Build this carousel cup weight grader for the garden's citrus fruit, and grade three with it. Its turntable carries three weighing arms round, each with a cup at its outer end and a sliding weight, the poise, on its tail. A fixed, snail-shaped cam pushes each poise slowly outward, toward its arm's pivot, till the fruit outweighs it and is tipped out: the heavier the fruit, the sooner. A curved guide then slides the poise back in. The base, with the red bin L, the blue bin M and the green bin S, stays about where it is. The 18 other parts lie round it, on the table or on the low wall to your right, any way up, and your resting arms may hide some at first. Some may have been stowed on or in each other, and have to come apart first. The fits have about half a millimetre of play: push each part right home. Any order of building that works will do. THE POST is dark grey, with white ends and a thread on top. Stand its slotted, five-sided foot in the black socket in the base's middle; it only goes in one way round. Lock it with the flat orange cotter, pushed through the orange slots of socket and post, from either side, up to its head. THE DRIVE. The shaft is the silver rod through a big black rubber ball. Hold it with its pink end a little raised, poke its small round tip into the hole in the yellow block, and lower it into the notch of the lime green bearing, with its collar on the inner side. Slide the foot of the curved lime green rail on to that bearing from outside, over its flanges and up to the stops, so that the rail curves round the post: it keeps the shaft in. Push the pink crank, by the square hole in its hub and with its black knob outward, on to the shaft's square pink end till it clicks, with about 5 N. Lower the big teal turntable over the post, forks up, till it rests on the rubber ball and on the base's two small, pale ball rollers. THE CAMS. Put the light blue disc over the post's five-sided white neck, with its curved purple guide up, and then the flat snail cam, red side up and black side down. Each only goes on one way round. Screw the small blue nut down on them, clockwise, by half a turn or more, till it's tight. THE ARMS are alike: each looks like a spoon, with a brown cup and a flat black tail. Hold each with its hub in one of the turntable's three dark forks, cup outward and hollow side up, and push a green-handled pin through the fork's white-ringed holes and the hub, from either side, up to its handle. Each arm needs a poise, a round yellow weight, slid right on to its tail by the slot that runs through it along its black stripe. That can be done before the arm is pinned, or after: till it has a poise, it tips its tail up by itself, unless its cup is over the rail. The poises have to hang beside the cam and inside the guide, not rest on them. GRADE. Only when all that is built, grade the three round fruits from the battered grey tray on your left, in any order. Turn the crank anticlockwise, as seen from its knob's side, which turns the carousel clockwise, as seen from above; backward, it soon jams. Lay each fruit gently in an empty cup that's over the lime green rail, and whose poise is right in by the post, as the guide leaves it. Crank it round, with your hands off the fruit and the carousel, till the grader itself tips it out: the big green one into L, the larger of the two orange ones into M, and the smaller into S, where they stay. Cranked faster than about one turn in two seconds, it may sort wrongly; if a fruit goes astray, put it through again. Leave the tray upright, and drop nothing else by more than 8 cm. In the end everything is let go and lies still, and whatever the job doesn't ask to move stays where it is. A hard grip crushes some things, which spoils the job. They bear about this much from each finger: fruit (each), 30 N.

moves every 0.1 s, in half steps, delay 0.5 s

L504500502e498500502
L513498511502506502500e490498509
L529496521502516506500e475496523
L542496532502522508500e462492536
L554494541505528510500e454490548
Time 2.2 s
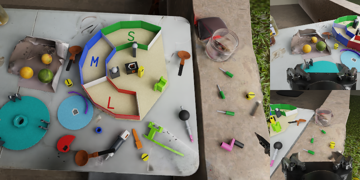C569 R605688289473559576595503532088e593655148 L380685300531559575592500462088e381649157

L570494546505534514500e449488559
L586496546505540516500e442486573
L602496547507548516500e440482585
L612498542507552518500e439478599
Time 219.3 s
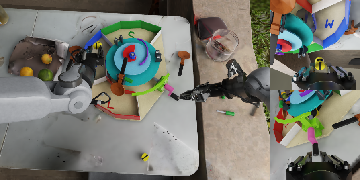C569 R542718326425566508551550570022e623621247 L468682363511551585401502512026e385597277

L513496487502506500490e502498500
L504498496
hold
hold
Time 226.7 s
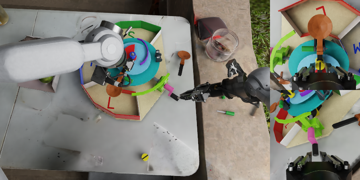C569 R542718326425566508551550570022e623621247 L491695348514594532409499542026e403593288

hold
L494476492
L491452484
L495426490
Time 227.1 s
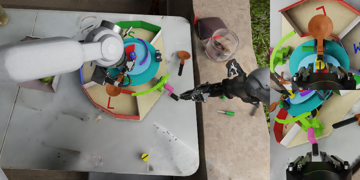C569 R542718326425566508551550570022e623621247 L491695348514594532410499543034e403593288

L500414498
L504408504e508448464
L502408506e510446462
L500444506
L498482506
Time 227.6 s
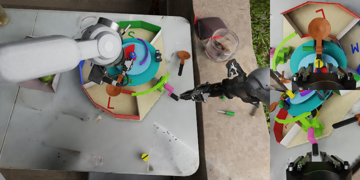C569 R542718326425566508551550570022e623621247 L490690346514594531409499542034e402590285

hold
L500504498
hold
hold
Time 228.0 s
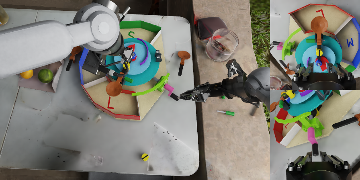C569 R542718326425566508551550570022e623621247 L490673346515594532410500543034e402582279

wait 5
R496502500500500500511
R494506500500500500511
R490508499500498500508
R488506499
R494502502
R494504500
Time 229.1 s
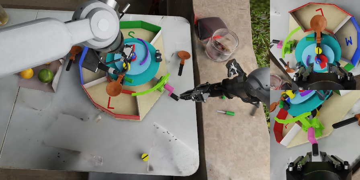C569 R542718326425566508552550570023e623621247 L490672346514594532409499543034e403581278

R492506500
R492506500
R490504499e493488512
R490506499e493488512
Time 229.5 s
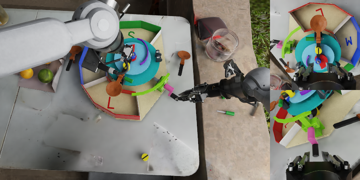C569 R541719326426566507551550570032e623621248 L490672346514594532409500543034e403581278

R492506500
R492506500
R490508497
R490506497
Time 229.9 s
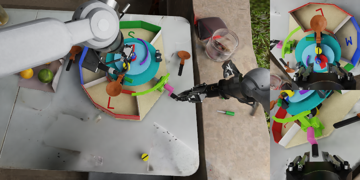C569 R540720327425566507551550570032e622621249 L490672346514594532409500543034e403581278

R492502498
R496500500
hold
hold
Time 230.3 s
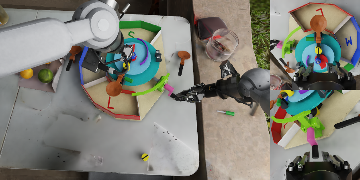C569 R539721327426566507551550570032e621620251 L490672346514594532409500543034e403581278

R498500500500500500468
R498500500500500500468
R498500500500500500480
R498500500500500500482
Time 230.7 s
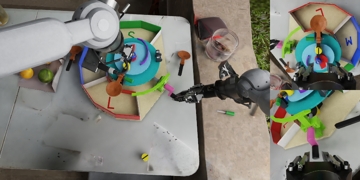C569 R538722327426566507551550570032e621620252 L490672346514594532409500543034e403581278

R498500500500500500482
R500500498500500500482
hold
hold
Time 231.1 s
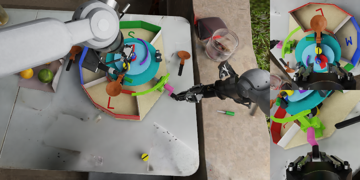C569 R538722327426566507551550570019e621620252 L490672346514594532409500543034e403581278

hold
hold
hold
hold
hold
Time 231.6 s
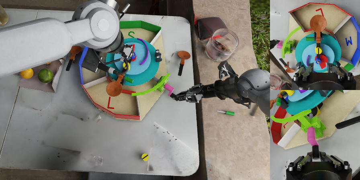C569 R537722327426566507551550570019e621620252 L490672346514594532409500543034e403581278

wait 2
R507498510
R515498521
R515498523
R517490525
R517482525
R517474525
R513468523
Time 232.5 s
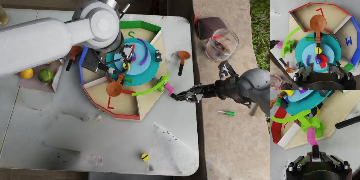C569 R538722327425566507551550570019e621620252 L490672346514594532409500543034e403581278

R505464514
R502462508
R496462500
R490462492e501476486
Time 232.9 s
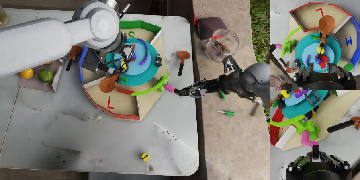C569 R542720332426566507551550570019e620620254 L490672346514594532409500543034e403581278

R485466485e501476484
R483472479
R481482475
R479490475
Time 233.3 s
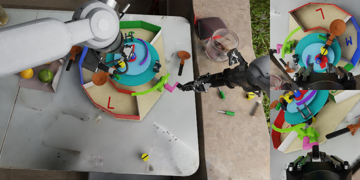C569 R543714334426567507552550570019e620618253 L490672346514594532409500543034e403581278

R483494479e498484492
R483500477e496482496
R483504477
R483506479
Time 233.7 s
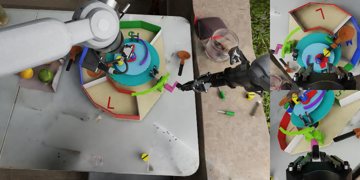C569 R541707331426567508552549570019e621614249 L490672346514594532409500543034e403581278

R485512481
R485516481
R487516485e496488504
R491520490e494486510
